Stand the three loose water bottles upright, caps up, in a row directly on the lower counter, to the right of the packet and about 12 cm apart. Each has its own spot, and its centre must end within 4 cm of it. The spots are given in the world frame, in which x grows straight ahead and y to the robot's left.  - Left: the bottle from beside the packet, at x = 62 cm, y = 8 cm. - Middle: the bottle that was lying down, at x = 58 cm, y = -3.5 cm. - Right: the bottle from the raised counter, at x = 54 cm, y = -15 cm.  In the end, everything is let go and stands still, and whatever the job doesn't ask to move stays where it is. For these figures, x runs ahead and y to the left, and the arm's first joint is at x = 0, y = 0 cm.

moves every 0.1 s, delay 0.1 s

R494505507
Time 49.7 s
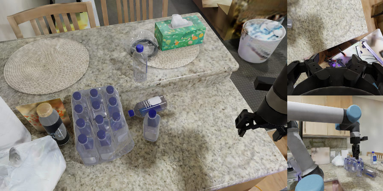C551 R578647323503600498599497483085

R489509513
R478518525499503503500
R472523531499507506500
R463530540498513512500
R460533544498516515500
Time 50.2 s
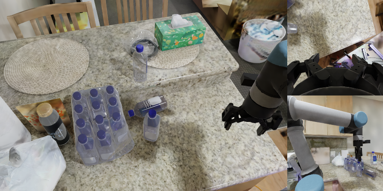C551 R568654335496600497597504476085

R457536547497518517500
R457537546497519517500
R457538546497519517500
R458538546497519517500
R459538547497518517500
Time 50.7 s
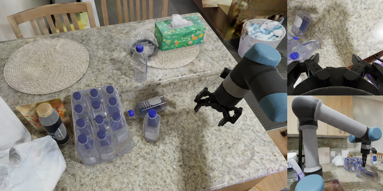C551 R548670357468595500581528449085

R460538548496519517500
R460537549496519517500
R460535550496519517500
R460534550497518517500
R460534549497518517500
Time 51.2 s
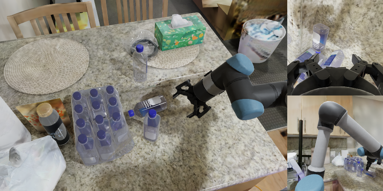C551 R529686381444582509552544427085

R464532541498514513500
R468529534498510509500
R476523520499504504500
R481520511
R491512501
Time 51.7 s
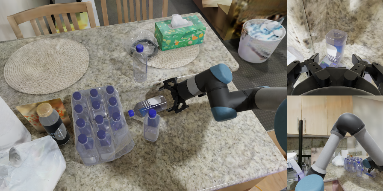C551 R516697395435574517535548420085

R496506500
R500502498
R499502499
R500502498
R500502498
R500501498
hold
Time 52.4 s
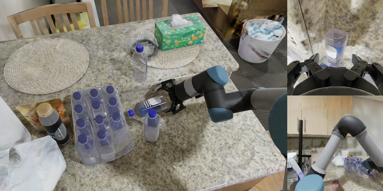C551 R515699395435574516535548420085

hold
R493509501499501500500
R486517503
R482522505498501500500
R482521505
R485518505
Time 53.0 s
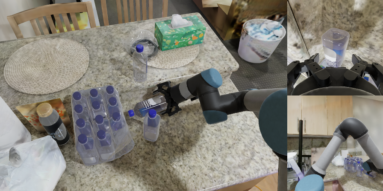C551 R510705396435575515534546418085

R487516504
R491511503
R493508502
R497504502
R498502502
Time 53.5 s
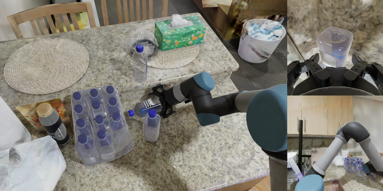C551 R506710397435575515534546418085

R500500501500501500494
R500500501500501500494
R500501501500501500460
R500501501500500500460
R500500501500500500460
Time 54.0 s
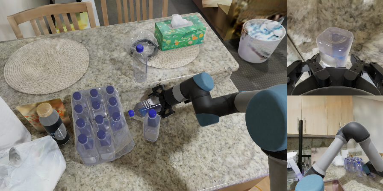C551 R506710397435575516533546418065

R500500500500500500460
R500500500500500500460
R500499500500500500460
R500497500
R500494500
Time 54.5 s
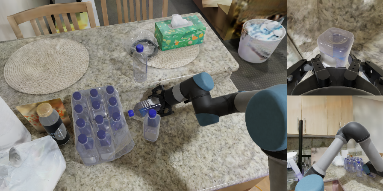C551 R506710397435575516534546418064

R500492500
R500492500
R500494501
R500496501
R500497501
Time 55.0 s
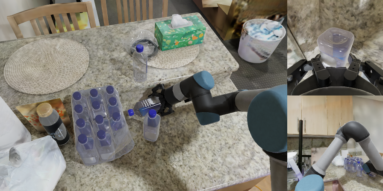C551 R506708397435575515534546418064

R500497500
R500497500
hold
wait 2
R508496500
R517492501
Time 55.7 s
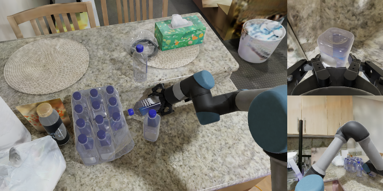C551 R506707397435575516534546418064

R533489502
R543490503
R557493503
R564495504
R567499504
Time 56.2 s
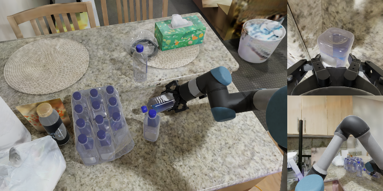C551 R527703399435575516534546418064

R564501504
R557504503
R552505502
R544507502
R539508502
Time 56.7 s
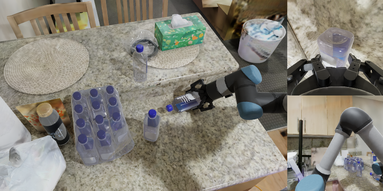C551 R553705400435575516534546418064

R530509501
R525510501
R514511500
R507512499
R502509498
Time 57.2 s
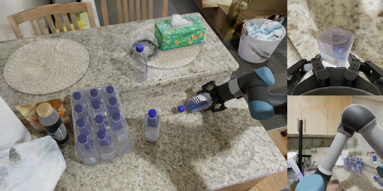C551 R563708401435575516534546418064

R501505499
R500503499500500500521
R500503499500500500521
R497504498498502492521
R494506497496504484515
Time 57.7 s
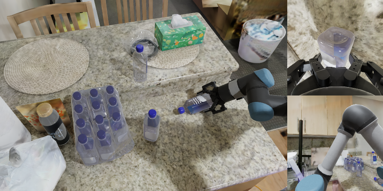C551 R563710401437576516534545418083

R491506497495505476500
R492505498495505474500
R491503498495505473500
R492502498495506473500
R491502498495506473500
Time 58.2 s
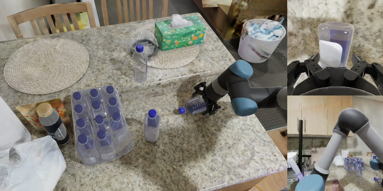C551 R559712399474596512541522412085

R492503498495506473500
R491504498495505474500
R491504497495505476500
R493503498497503486500
R497502500499501494500
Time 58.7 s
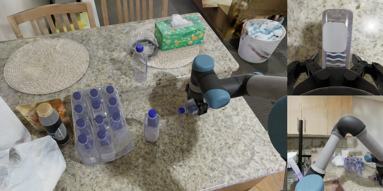C551 R556713398513599505538500407085

hold
hold
hold
hold
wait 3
R499500500500500500460
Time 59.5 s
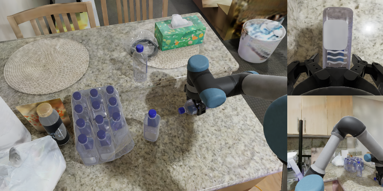C551 R556714398513599505538500408085

R499500500500500500460
R500500500500500500460
R500500500500500500460
R500500500500500500460
R500500500500500500460
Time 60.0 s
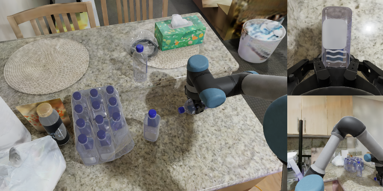C551 R555714398513599505538500408057

R500497500500500500460
R500495499
R499487498499500504490
R498480496497500508490
R496472492494500516490
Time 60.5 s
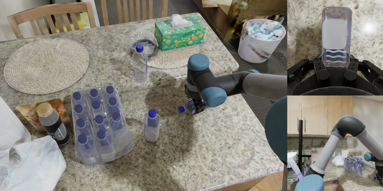C551 R555710397509600503538500408057

R495470489492500520490
R493470488490500525490
R493473487489500526490
R493476486489500528490
R493476486489501528490
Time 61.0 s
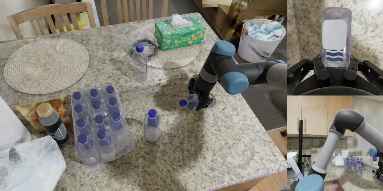C551 R552698392472595488538499408058

R493479486489501528490
R494480486489500527490
R494483486490500527490
R494485486489500527490
R493489486489500527490
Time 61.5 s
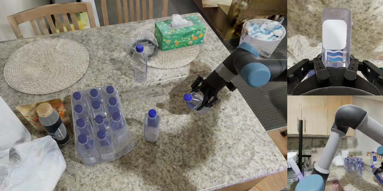C551 R548690386434570473538500407057

R494491487489500527490
R494494487489501528490
R494495488489501528490
R495498489490500525490
R496499491492500522490
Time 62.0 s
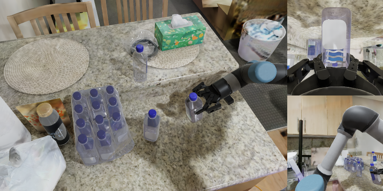C551 R545687379412530464538500408057

R498501494494500515490
R498501497496501510490
R500501499498500504490
hold
hold
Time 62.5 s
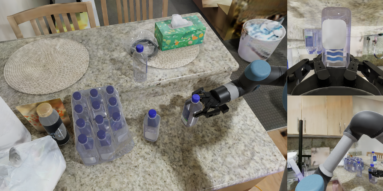C551 R544688377409514462539500408057

hold
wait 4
R500505501
R500510501
R500512501
R500510501
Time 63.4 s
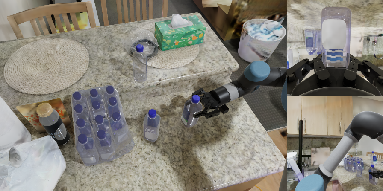C551 R544690378409514462538500408057

R500507500
R500506499
R500503499
R499502499
R499501499500500500528
